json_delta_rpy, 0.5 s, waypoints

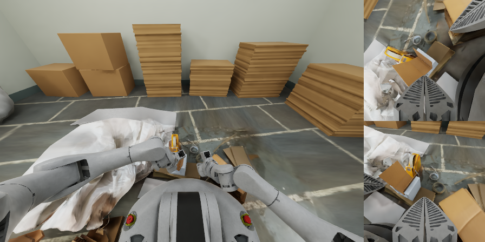R 448 -88 271, 60 18 -78, 29 -96 1, 0. L 457 83 264, 44 -7 -90, -80 -48 -36, 0. Base. Camera 45 25 976, 78 0 -63, 0 -100 0

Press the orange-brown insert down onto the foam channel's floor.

{"right": {"position": {"x": -2.0, "y": 1.7, "z": -0.3}, "rotation": {"roll": 0.1, "pitch": 0.2, "yaw": 0.1}}, "left": {"position": {"x": 48.5, "y": -15.8, "z": -20.9}, "rotation": {"roll": 12.6, "pitch": 0.0, "yaw": -24.1}}}
